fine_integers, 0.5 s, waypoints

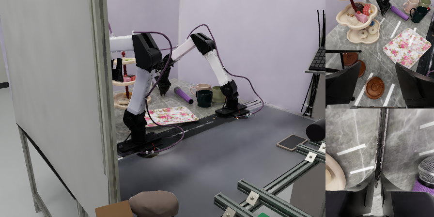R 462 -186 23, 47 -13 -87, -27 -96 0, 15. L 250 270 247, 44 -83 -34, -88 -47 0, 85. Camera -881 879 583, 73 -58 -36, -62 -78 0
46232,-18624,2325,29436,-4083,7728,1461,24951,27003,24671,18714,-11230,13063,8529

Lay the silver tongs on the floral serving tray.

46352,-18648,7912,29409,-4049,7841,1184,24988,26987,24667,18672,-11209,13084,8630
